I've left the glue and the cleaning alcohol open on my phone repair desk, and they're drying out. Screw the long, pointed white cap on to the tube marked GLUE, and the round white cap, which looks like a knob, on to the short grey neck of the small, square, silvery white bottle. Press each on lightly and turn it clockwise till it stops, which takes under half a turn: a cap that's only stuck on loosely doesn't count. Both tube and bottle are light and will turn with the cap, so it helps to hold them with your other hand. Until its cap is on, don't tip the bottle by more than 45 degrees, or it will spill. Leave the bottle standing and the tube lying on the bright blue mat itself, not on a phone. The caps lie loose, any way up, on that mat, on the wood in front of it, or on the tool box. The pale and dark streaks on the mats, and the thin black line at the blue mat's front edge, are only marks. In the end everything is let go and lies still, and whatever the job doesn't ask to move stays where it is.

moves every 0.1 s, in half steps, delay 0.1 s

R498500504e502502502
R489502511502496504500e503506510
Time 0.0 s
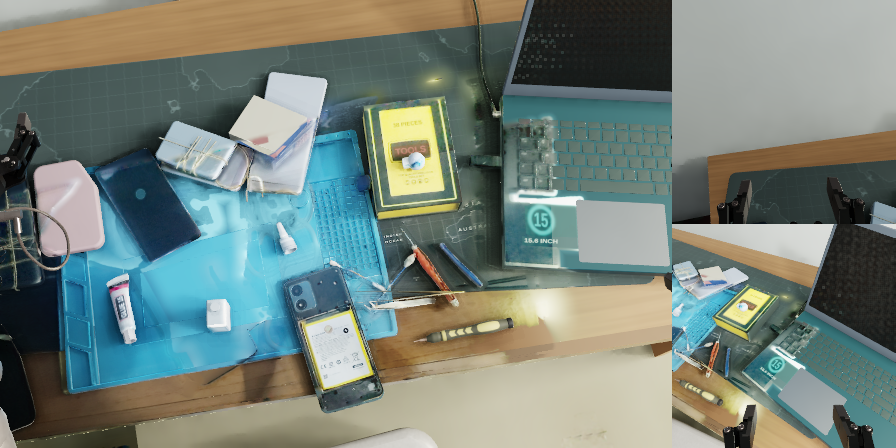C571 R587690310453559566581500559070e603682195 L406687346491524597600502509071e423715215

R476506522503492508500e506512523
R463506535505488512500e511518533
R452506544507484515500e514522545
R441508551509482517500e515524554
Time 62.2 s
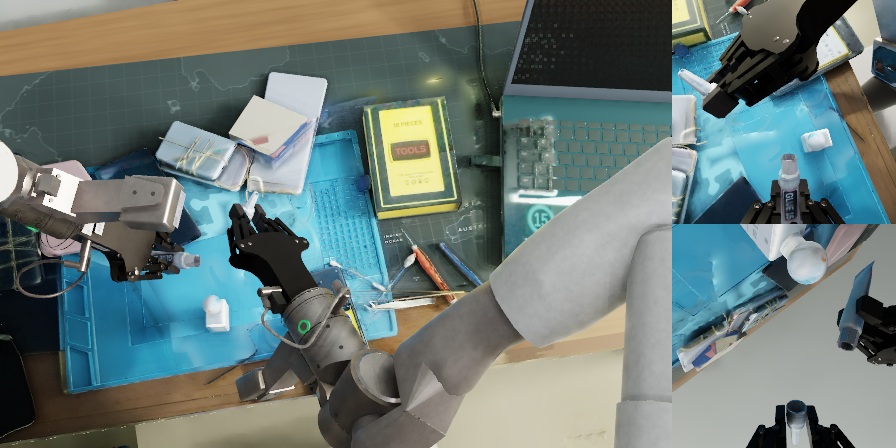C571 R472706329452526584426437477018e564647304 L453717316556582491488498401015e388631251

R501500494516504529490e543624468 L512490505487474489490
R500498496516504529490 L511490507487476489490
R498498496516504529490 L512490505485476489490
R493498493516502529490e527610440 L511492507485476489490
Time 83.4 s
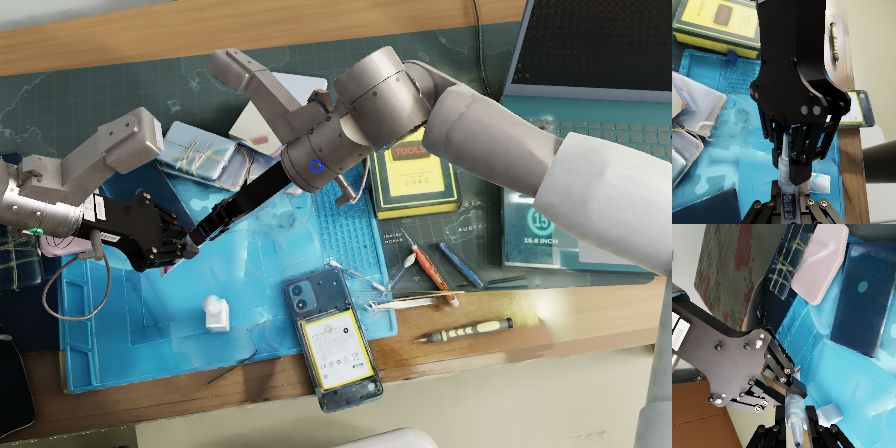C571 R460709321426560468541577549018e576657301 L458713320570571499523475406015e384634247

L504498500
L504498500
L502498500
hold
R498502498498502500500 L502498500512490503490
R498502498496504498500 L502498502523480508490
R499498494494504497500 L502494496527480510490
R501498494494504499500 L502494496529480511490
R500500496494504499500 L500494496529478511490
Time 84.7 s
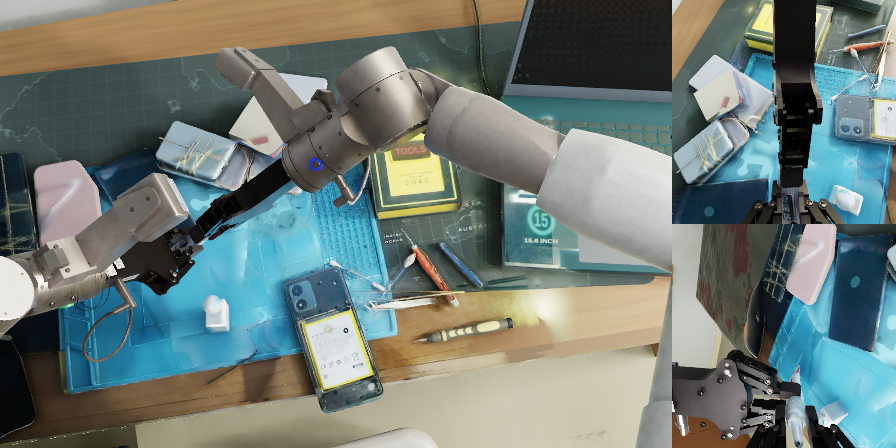C571 R460708321426559469547579540018e576655301 L458712321551571548553517417013e375635232

R500502496494502497500 L500500496527478510490e489532485
R501504494494504496500 L501502494527478510490e493536493
R500504496494504496500 L500502496527478510490
R502502496 L502502496515490507490
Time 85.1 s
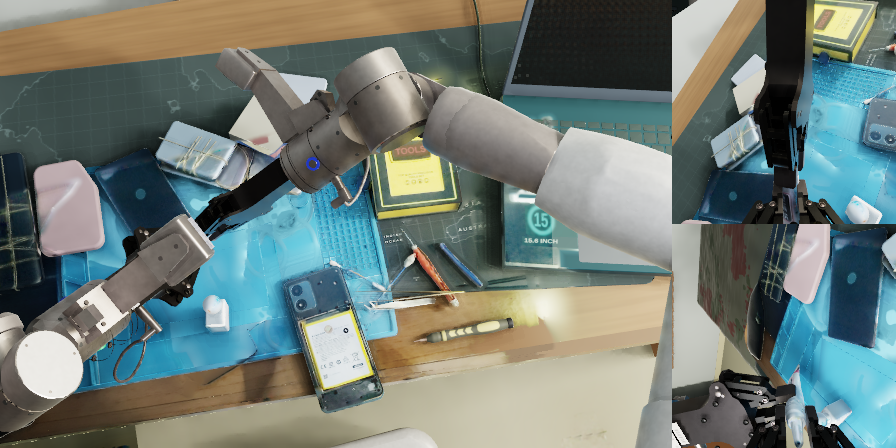C571 R460709321426560469549579536018e576654301 L458712321538564567563535431012e374639230

L502502496
hold
hold
R500500500500500500523
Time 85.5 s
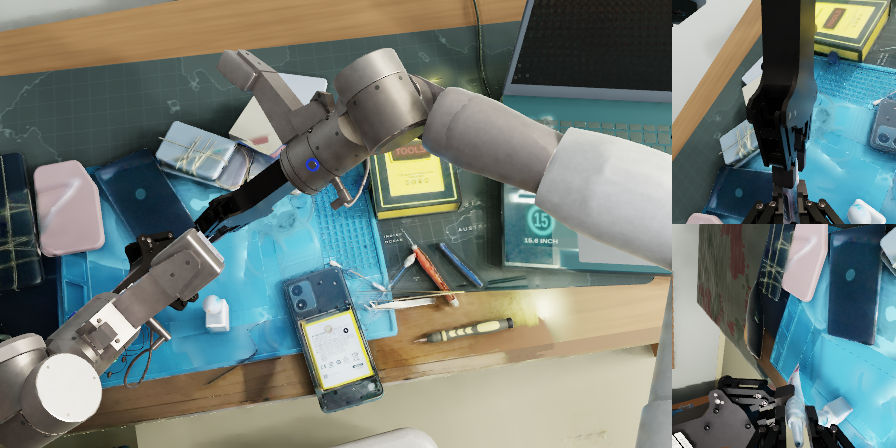C571 R460709321426560469550579535018e576654301 L458712321534562570564539434012e374641231

R500500500500500500523
R500500496500500500515 L494502503
L490502505
L492502503
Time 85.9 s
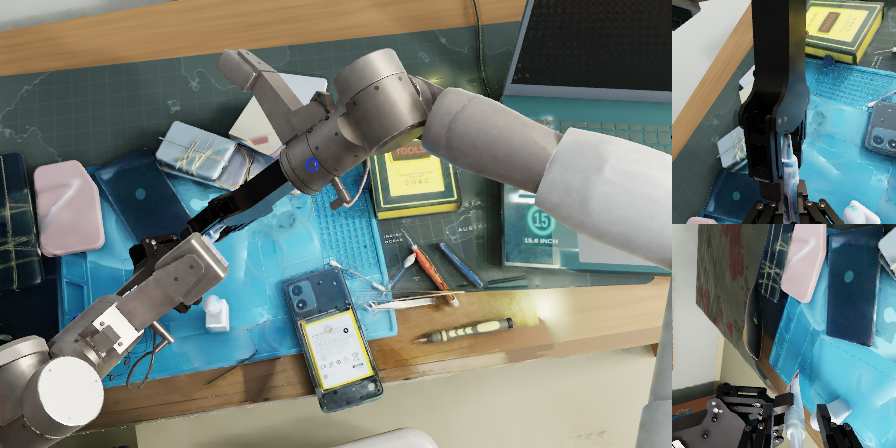C571 R460709321426560469550579535040e576654301 L459712320535562570563539433012e374641231

L496502502
L496502502
R506494503
R512490505
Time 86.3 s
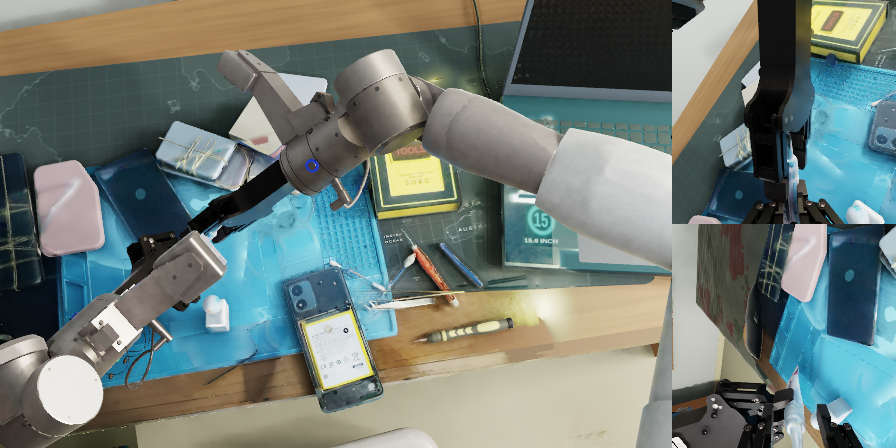C571 R460709321426560469550579535040e577654301 L458712321535562570564539434012e374641231

R517486508
R519482508
R513486507
R513484507
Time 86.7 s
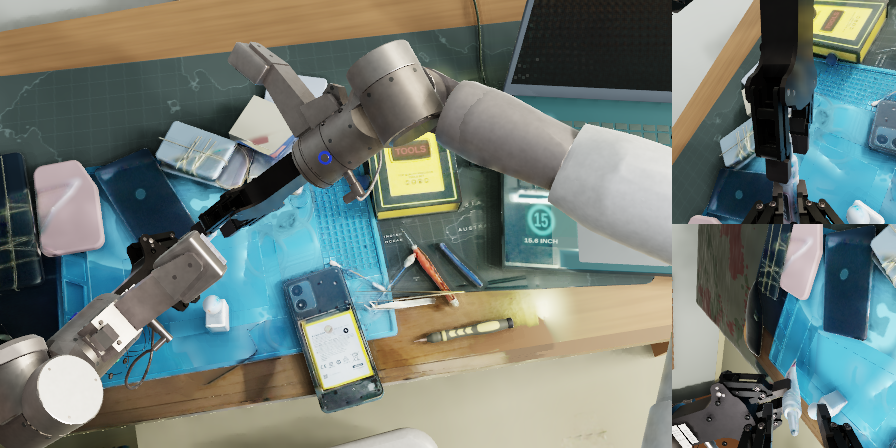C571 R463707322426560469550579535040e578652300 L458712320535562570564539434012e374641231

R517482508
R515482509
R515482509
R517480510
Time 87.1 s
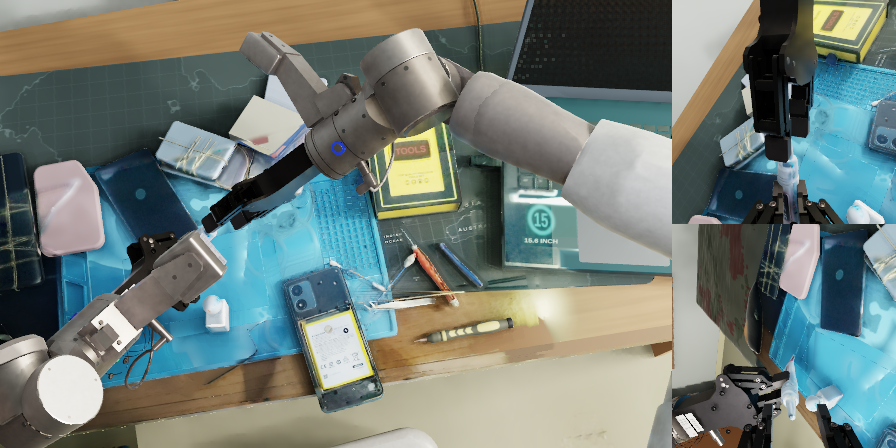C571 R467704323427560469550579535040e581650300 L458712320535562570564539434012e374641231

R515480509e506474499
R508488505e502478500
R504498504
hold
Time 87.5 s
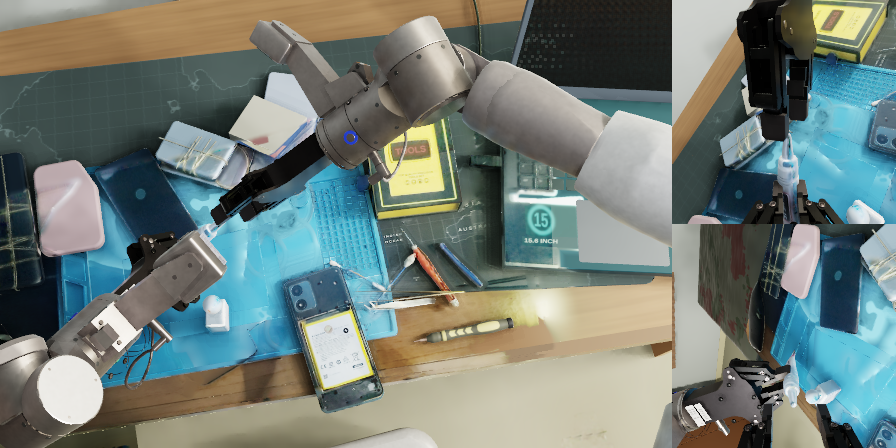C571 R469702325426560469550579535040e582648299 L458712320535562570564539434012e374641231

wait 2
R504498502 L492500497
R508498503 L486502495
R514500503 L483506490490496501490
R516500503 L483512487482494500490
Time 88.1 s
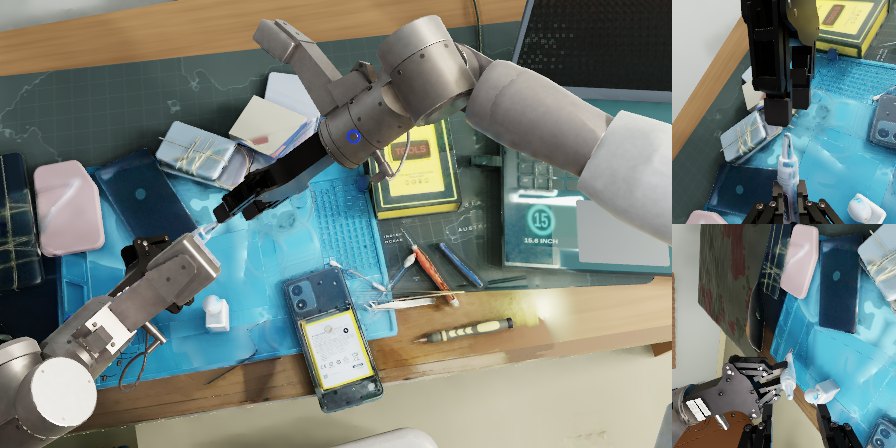C571 R471702325426560469550579535040e583647299 L456714319533565568564537433012e374640230

R518500504 L485510493482494502490
R516498503e506482499 L484510495480494502490
R516498503e504478498 L488510495480494502490
R519500508 L486510497482494504490
